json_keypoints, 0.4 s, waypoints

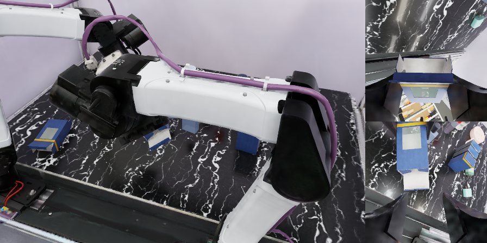R 126 -65 249, 84 21 -50, 46 -76 46, 55. L 254 6 176, 10 -50 -86, 50 -73 48, 62. Camera -305 -324 651, 72 31 -63, 40 -92 0
{"right": {"points": [25.4, -90.5, 309.0, 108.9, -36.9, 231.9, 143.4, -93.6, 265.9]}, "left": {"points": [241.4, 65.6, 279.0, 274.0, -23.6, 195.0, 233.3, 36.0, 156.0]}}

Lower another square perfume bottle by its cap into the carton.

{"right": {"points": [74.0, -96.9, 354.8, 149.8, -49.4, 266.5, 181.3, -112.3, 291.3]}, "left": {"points": [230.3, 80.7, 275.2, 257.9, -13.9, 196.7, 232.5, 45.1, 154.3]}}
